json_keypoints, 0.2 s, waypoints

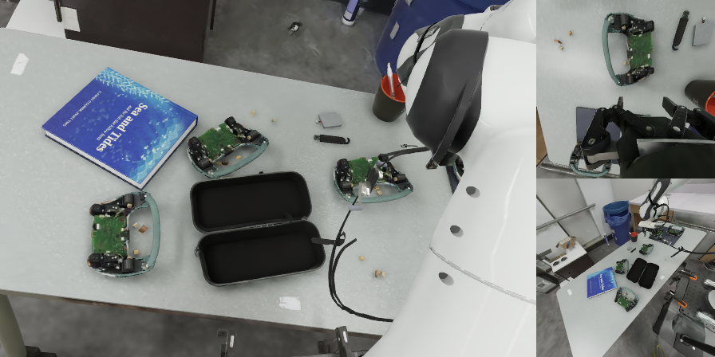R 579 -361 100, -3 -2 -100, 100 2 -3, 82. Camera 10 199 888, 52 -23 -82, -13 -97 18
{"arm": {"points": [582.3, -358.4, 219.9, 528.4, -361.9, 101.3, 630.0, -360.3, 98.7]}}

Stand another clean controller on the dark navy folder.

{"arm": {"points": [581.8, -279.6, 224.9, 527.5, -285.8, 106.5, 628.8, -274.5, 103.4]}}
